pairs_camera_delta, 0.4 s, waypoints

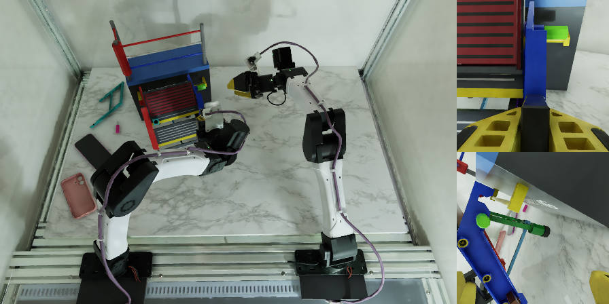R 20 -211 1044, -96 11 25, 25 -1 97, 92. L -72 -109 970, -36 -67 65, 93 -29 22, 14. Camera 946, 1 -50 -87

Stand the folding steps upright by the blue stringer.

R: position x=+1 y=-1 z=-1 rotation rx=+0.5 ry=+0.3 rz=-0.2 grip=+1 | L: position x=+14 y=-5 z=+2 rotation rx=+0.8 ry=+4.7 rz=+1.5 grip=-14
